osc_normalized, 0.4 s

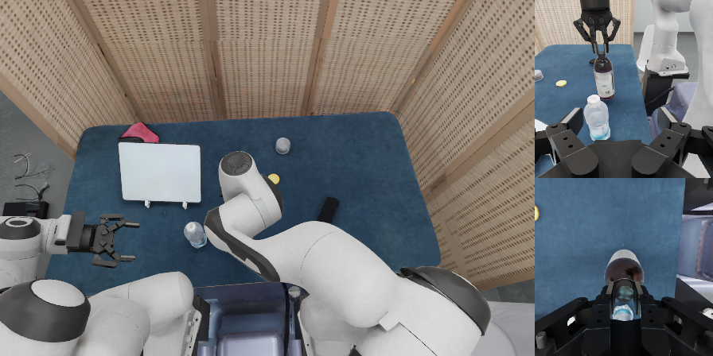R 261 18 226, -1 0 -100, -100 -5 1, 21. L 179 318 260, 4 -91 -42, -100 -5 0, 85. Camera -82 -31 1149, 46 -3 -89, -2 -100 2

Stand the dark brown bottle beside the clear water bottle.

[-0.009, 0.026, -0.080, 0.000, 0.000, 0.000, 1.00, 0.000, 0.000, 0.000, 0.000, 0.000, 0.000, -1.00]
